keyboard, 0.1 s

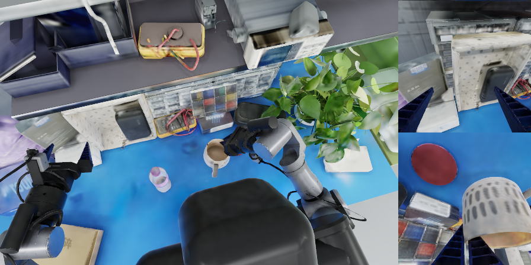R 91 910 348, -39 88 26, -56 -1 -83, 8. L -386 705 259, -2 27 96, 100 -3 3, 103. Camera 1021, 0 92 39, 100 0 0

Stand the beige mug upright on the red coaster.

R> d11 w8 x8
